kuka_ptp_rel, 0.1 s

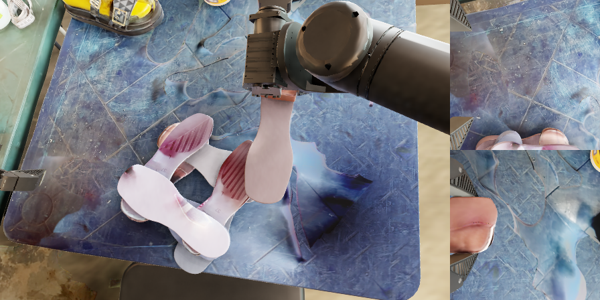R joints -78 -54 92 -105 -139 24 -65, 486 -205 101, 30 -2 -95, -9 -100 0, 74. L joints -72 92 -76 -137 123 57 41, 315 267 150, 28 -12 -95, -42 -91 -1, 108. Camera 158 -195 703, 31 14 -94, 4 -99 -14

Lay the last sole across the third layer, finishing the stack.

R: PTP_REL {A1 -0.24, A2 0.49, A3 0.16, A4 -0.19, A5 0.98, A6 1.68, A7 1.17}
R: GRIP(32.8)
